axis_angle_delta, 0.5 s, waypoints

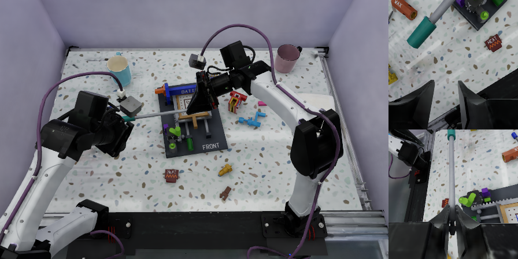R 301 24 222, -21 93 -31, 90 6 -42, 10. L 200 226 208, 49 -27 -83, -59 -80 -9, 37. Camera -168 10 949, 48 0 -88, -1 -100 0

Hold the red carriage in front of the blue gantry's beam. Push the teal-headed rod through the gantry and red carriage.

right position: 0.0 0.0 -0.1; rotation: 0.08 0.83 0.55 0.5; gripper: 0.0
left position: -0.1 0.0 0.0; rotation: -0.44 0.64 0.63 0.5; gripper: 3.8
